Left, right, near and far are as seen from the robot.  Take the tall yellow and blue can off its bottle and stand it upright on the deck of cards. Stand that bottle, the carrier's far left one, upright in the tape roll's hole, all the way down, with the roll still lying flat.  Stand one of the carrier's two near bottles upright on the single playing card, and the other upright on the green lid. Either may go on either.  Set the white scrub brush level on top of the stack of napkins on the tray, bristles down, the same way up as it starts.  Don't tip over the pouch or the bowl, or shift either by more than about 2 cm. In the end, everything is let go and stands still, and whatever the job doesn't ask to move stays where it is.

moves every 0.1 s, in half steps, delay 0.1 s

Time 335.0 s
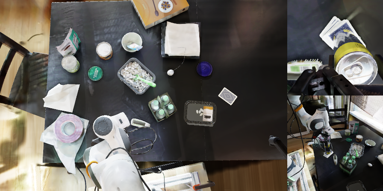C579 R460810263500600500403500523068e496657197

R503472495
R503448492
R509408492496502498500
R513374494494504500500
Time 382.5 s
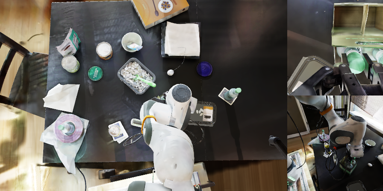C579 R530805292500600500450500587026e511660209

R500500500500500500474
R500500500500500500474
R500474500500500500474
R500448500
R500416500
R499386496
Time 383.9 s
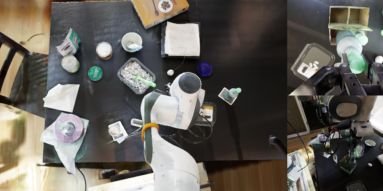C579 R529770294497600501448497585026e509655187

R436424518496498493490
R424456525495498494490
R421474531495498494490
R422486535495498494490
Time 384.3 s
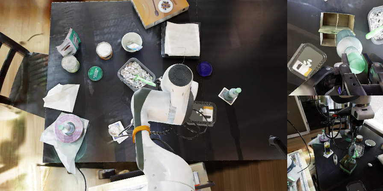C579 R518759298498600502444497583026e508654184

R443492528495500497490
R442498531495502497490
R436500534495502497490
R425502538496500498490
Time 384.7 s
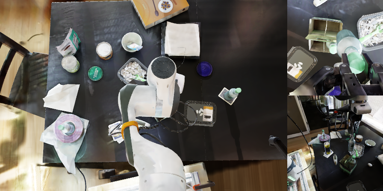C579 R509759302499600502441498581026e507655187

R435500532
R435508535496502498490
R435514538497502497490
R427520541497502497490
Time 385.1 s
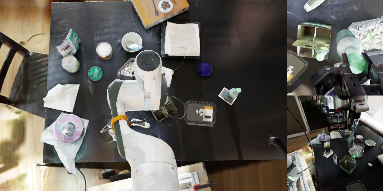C579 R497761308499600501438499579026e505656194

R439516537
R437520541500502497490
R436522545502500499490
R428524548502500499490
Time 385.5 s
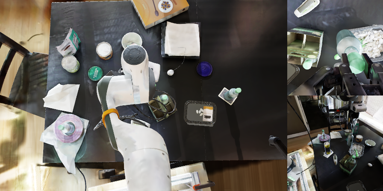C579 R487765312499600499436500577026e503657201

R440518541
R437520543500502497490
R434522546502500496490
R427524550
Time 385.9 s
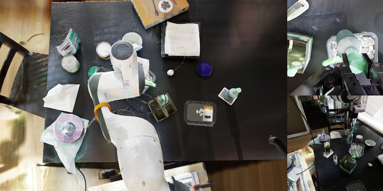C579 R478769317498600499434500575026e501659207

R440520544502500496490
R440522547
R440524549503500495490
R432526553503500495490
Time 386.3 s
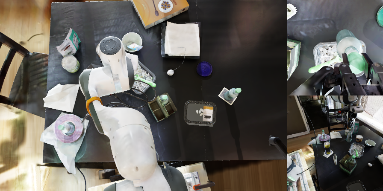C579 R466773322497600498431499573026e498663216

R444520545502500493490
R443522547503500492490
R440524549503498492490
R434526552503498492490
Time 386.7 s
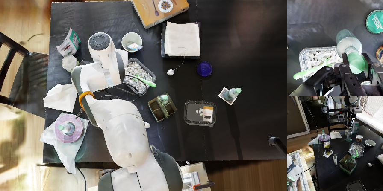C579 R456778328497600499429499571026e494668223

R446520544502500493490
R444524545502500493490
R443526547502500493490
R434530549502500490490
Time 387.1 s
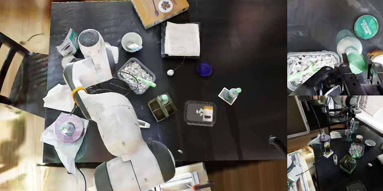C579 R446782333496600499427497568026e490674230

R447524540502500490490
R446532538499500490490
R452534536499500490490
R455536536499500490490
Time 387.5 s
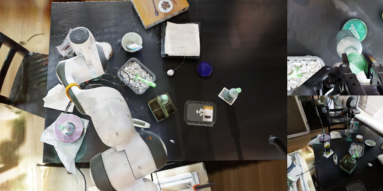C579 R436787338496600500425497566026e486681236

R459534532499500490490
R470524526499502490490
R481520521499502490490
R490518516501504492490
